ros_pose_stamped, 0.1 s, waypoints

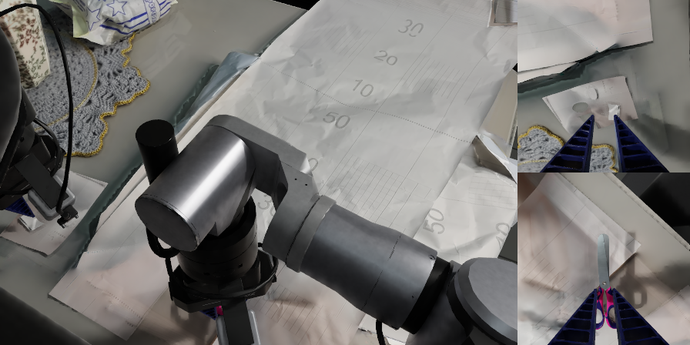R 255 -68 38, -11 -11 -99, -69 72 0, 22. L 255 246 59, 0 -1 -100, -97 22 0, 28. Camera 64 -226 711, 50 28 -82, 49 -87 0
right_pose: {position: {x: 0.2548, y: -0.0680, z: 0.0379}, orientation: {x: 0.372, y: -0.925, z: 0.030, w: 0.074}}
right_gripper: {position: 0.0222}
left_pose: {position: {x: 0.2549, y: 0.2462, z: 0.0587}, orientation: {x: 0.623, y: -0.783, z: 0.005, w: 0.005}}
left_gripper: {position: 0.0276}

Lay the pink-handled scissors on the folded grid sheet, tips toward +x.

right_pose: {position: {x: 0.2630, y: -0.0765, z: 0.0420}, orientation: {x: 0.412, y: -0.908, z: 0.032, w: 0.072}}
right_gripper: {position: 0.0122}
left_pose: {position: {x: 0.2609, y: 0.2293, z: 0.0601}, orientation: {x: 0.613, y: -0.790, z: 0.004, w: 0.007}}
left_gripper: {position: 0.0263}
